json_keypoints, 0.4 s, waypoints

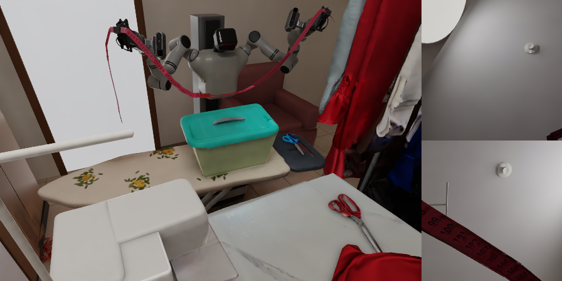R 495 -561 536, 86 -38 34, -31 14 94, 1. L 538 205 561, 85 -37 39, 23 -40 -89, 1. Camera 1328 -604 644, -78 32 -53, 38 92 0
{"right": {"points": [391.4, -514.9, 494.7, 497.9, -562.1, 525.5, 491.2, -559.2, 545.5]}, "left": {"points": [436.8, 249.5, 514.6, 540.6, 201.0, 551.6, 535.7, 209.5, 570.4]}}

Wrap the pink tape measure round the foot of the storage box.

{"right": {"points": [502.6, -516.4, 496.8, 609.2, -567.2, 520.2, 604.3, -564.7, 539.4]}, "left": {"points": [544.8, 220.3, 525.9, 657.4, 183.8, 548.2, 653.8, 189.6, 567.0]}}
